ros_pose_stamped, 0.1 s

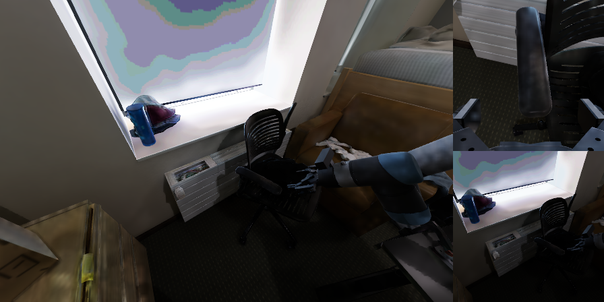R 412 537 37, 52 41 -75, 61 -79 0, 84. Camera 119 874 488, 74 -15 -65, -18 -98 2
pose: {position: {x: 0.4116, y: 0.5368, z: 0.0366}, orientation: {x: -0.885, y: -0.303, z: -0.333, w: 0.117}}
gripper: {position: 0.0843}

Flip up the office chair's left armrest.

pose: {position: {x: 0.4238, y: 0.5422, z: -0.0004}, orientation: {x: -0.892, y: -0.322, z: -0.296, w: 0.109}}
gripper: {position: 0.0763}
